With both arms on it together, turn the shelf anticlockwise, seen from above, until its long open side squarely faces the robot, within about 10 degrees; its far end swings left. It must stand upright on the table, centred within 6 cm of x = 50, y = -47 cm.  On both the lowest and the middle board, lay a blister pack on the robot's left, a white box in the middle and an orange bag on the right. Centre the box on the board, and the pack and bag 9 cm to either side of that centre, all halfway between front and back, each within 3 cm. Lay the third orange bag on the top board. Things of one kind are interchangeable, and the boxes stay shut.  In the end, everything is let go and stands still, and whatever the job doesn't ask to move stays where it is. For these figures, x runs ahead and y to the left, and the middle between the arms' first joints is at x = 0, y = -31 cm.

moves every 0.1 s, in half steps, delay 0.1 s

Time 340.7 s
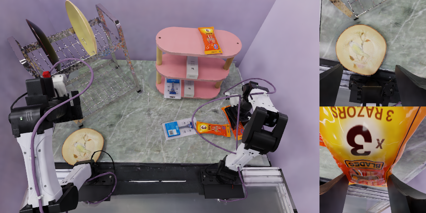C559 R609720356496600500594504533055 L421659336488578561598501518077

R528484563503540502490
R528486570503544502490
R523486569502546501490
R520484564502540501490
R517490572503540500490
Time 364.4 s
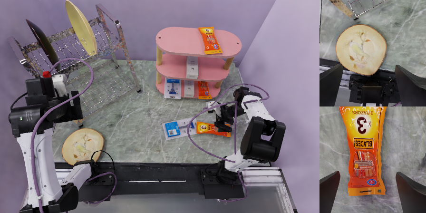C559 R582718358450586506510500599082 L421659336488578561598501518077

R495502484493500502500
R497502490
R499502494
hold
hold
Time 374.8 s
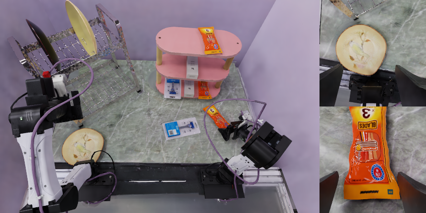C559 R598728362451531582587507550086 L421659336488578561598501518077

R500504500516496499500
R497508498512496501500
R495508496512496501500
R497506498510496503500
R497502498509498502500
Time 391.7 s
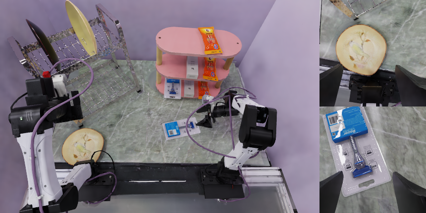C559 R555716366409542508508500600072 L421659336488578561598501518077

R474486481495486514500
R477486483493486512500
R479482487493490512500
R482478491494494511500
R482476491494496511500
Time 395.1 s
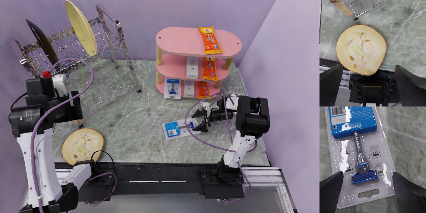C559 R551728364407536499499500600072 L421659336488578561598501518077

R502514491
R502508491
R500506490
R501506488
R502506491
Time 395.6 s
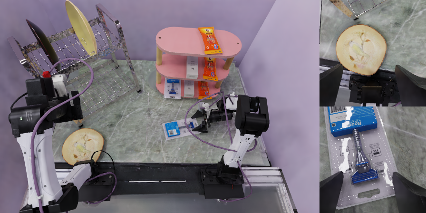C559 R551730363407536499499501600072 L421659336488578561598501518077

R502502497
hold
hold
R500500500498502499460
R500500500498502499460
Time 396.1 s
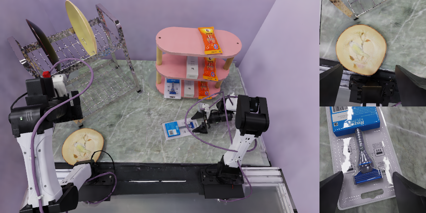C559 R551730363407536499500502600067 L421659336488578561598501518077

R500498500500500500465
R502498501500500500481
R501498498501500498481
R500498500501500498481
R500492500
R500486500
R501468498
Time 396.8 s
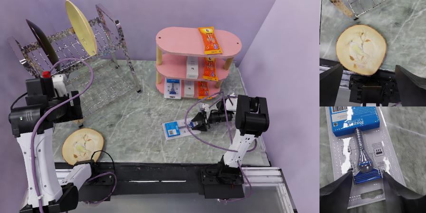C559 R551730363407536499500503600045 L421659336488578561598501518077

R500452500501502498490
R501432498501510496490
R501422498499518494490
R501416498497530490490
R501420498496538489490
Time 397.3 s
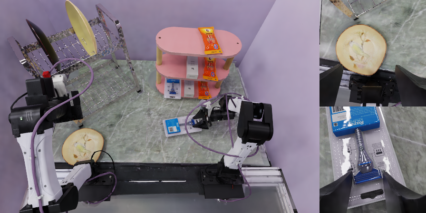C559 R551720362407537505506501600045 L421659336488578561598501518077

R499426502496544489490
R497428508496548489490
R492430511496552492490
R493430517498556493490
R491430518501560496490
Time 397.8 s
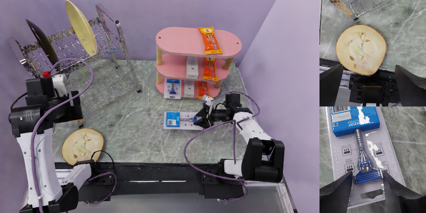C559 R550705359414543527531501595045 L421659336488578561598501518077

R493430522502562497490
R494432525506566499490
R497432528507568500490
R501434528510570503490
R506432532514570505490
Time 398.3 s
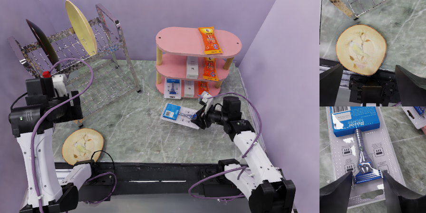C559 R547694357427546551558499582045 L421659336488578561598501518077

R511428533518572506490
R514424535521572508490
R516416536523572509490
R520406537526572512490
R522396538531574513490
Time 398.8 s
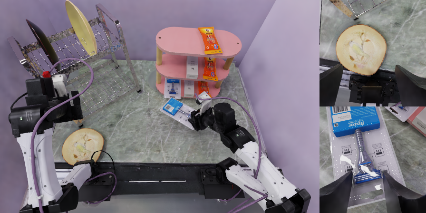C559 R544689354446546571579498561045 L421659336488578561598501518077

R521386535534574515490
R524384535536574519490
R528384533536576519490
R529390534535574520490
R529398531533572519490
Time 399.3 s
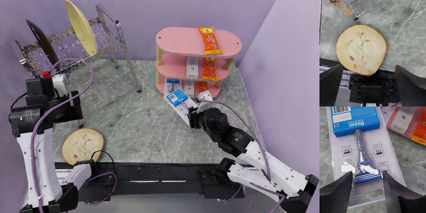C559 R544679354469537588593494535045 L421659336488578561598501518077

R529412529529560519490
R528418526527552517490
R526428522524538515490
R521434518521528515490
R517440515519522514490
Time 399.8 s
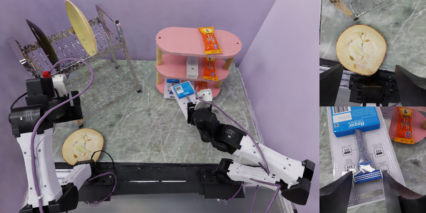C559 R545674356490531594599493513045 L421659336488578561598501518077

R511442513518518513490
R509444512518516513490
R506444512518514513490
R506450512516512512490
R506464509513510509490
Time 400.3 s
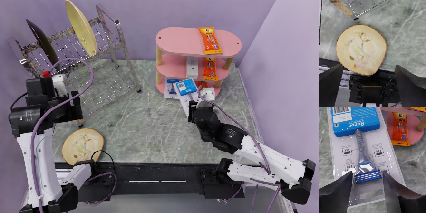C559 R547670357493527596600495508045 L421659336488578561598501518077

R505478506508506506490
R502490504
hold
hold
hold
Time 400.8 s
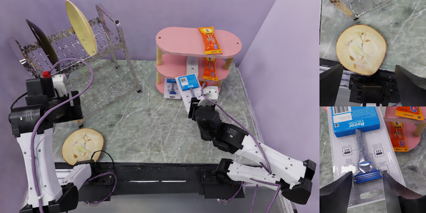C559 R547666358496522597600499504045 L421659336488578561598501518077

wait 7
R495502506500500497490
R494502515500502497490
R484498538500508497490
R476492557501510498490
R469486576503514500490
R463486584504514501490
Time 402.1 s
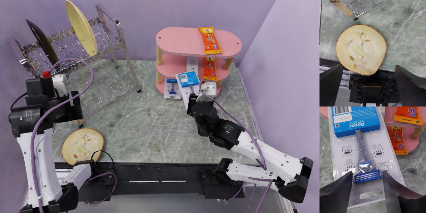C559 R545665363501522597600498500045 L421659336488578561598501518077

R471488566503510502490
R473480567508510506490
R474478573508510506490
R475484564508510503490
R473496570506510502490
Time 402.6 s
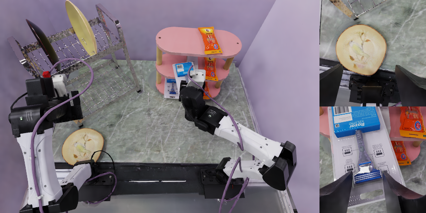C559 R540664377509522597600497492045 L421659336488578561598501518077

R475500571507510500490
R481496563508510503490
R481496570509512502490
R478496573510514503490
R483492564510512503490
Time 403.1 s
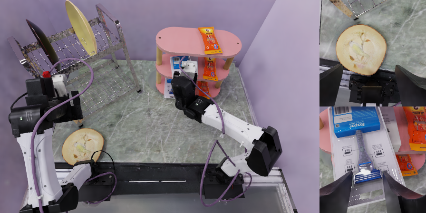C559 R535666390514520597599496486045 L421659336488578561598501518077

R483500570509514502490
R485502571509516502490
R488496561509514502490
R484504565509514502490
R485512564508512499490
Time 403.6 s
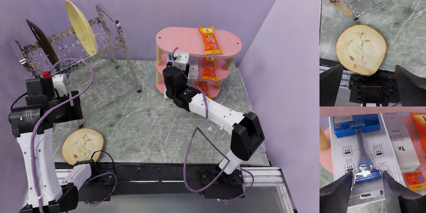C559 R529667403519517597598497481045 L421659336488578561598501518077

R484514565507512500490
R486524559504510501490
R497536538502508501490
R503536522502508501490
R508534513502506501490
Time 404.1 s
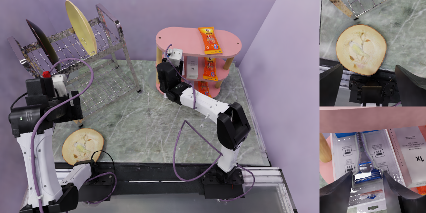C559 R525672413523515596597497477045 L421659336488578561598501518077

R508530509502506501490
R511536506
R510544503
R512550501497504498490
R513554499495504496490
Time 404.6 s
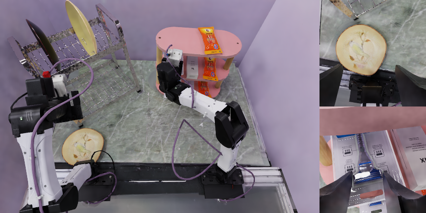C559 R525672415523513596597500477045 L421659336488578561598501518077

R513552499495504496490
R513550499497504498490
R511548498497504498490
R511544498497504498490
R510540500497504498490
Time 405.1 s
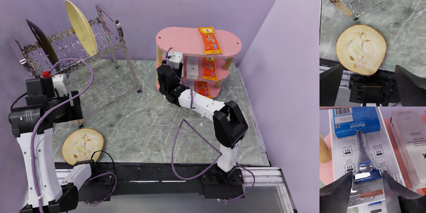C559 R525676415523513596597499477044 L421659336488578561598501518077

R511536498497504498490
R511534498495504496490
R512536497495504496490
R512536497495504496490
R510532497495504496490
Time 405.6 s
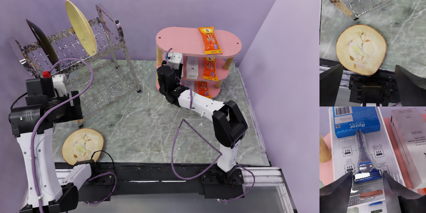C559 R525677415523513596597499476045 L421659336488578561598501518077

R508520499
R503506500
hold
hold
hold
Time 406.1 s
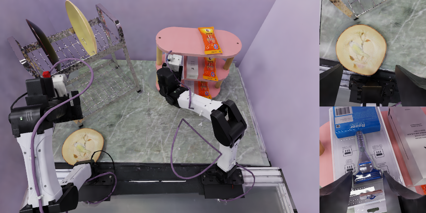C559 R526681415525515596597497475045 L421659336488578561598501518077

hold
hold
R500498500500500500519
R500498500500500500519
R500500500500500500517
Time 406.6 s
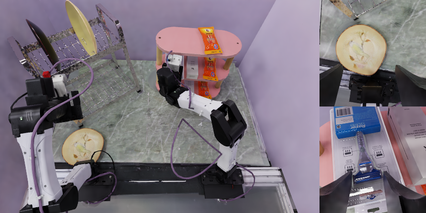C559 R526681415526514596597498475053 L421659336488578561598501518077

R500500500
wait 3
R498494499
R500486497
R500470497
R498454496
R497440490
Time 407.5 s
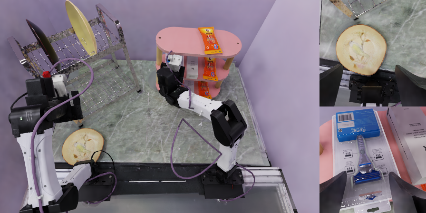C559 R527681415526515595597497474062 L421659336488578561598501518077

R495426486
R490432463
R487438443
R478444419
R471454404
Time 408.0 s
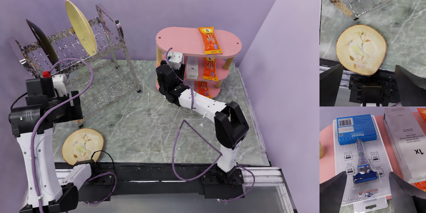C559 R526674411527515595596497474062 L421659336488578561598501518077

R478472405
R493488432
R499492444
R501492451
R498490449
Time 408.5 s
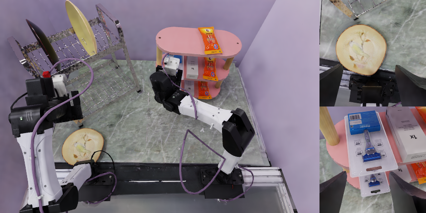C559 R521670399525514596597499474062 L421659336488578561598501518077

R495484449
R499484454
R503488462
R502490467
R501490468
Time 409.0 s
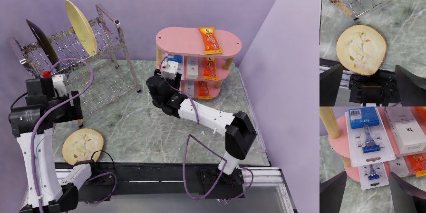C559 R519668393526514596597499474062 L421659336488578561598501518077

R501488468
R501484468
R503482472
R505482479
R505484484
